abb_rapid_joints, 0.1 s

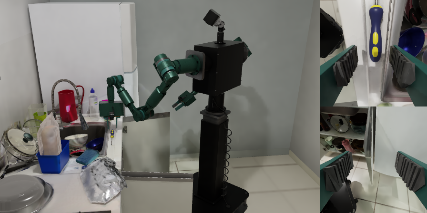R joints -41 51 144 87 -67 -37 -44, 442 -158 -1, 43 70 -57, 86 -52 0, 62. L joints 51 82 -100 -92 -1 131 -141, 427 504 58, 0 0 -100, 67 74 0, 45. Torso joints 30. Base. Head 26 56. Camera -989 1653 849, 62 -71 -34, -75 -66 0
T_ROB_R: MoveAbsJ [-41.4,50.7,143.8,87.5,-67.1,-36.8,-43.6], vmax, fine, tool0;
T_ROB_R: g_MoveTo 61.6;
T_ROB_L: MoveAbsJ [51.2,81.8,-99.8,-91.7,-1.3,131.3,-141.4], vmax, fine, tool0;
T_ROB_L: g_MoveTo 44.8;
Set_torso [30.0];
Set_base [0.0,0.0,0.0];
Set_head [25.8,56.0];

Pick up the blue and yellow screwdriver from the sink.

T_ROB_R: MoveAbsJ [-41.1,50.9,143.8,87.4,-66.8,-36.8,-43.9], vmax, fine, tool0;
T_ROB_R: g_MoveTo 60.6;
T_ROB_L: MoveAbsJ [51.0,81.5,-99.8,-91.4,-1.4,131.3,-141.4], vmax, fine, tool0;
T_ROB_L: g_MoveTo 45.4;
Set_head [25.7,56.1];
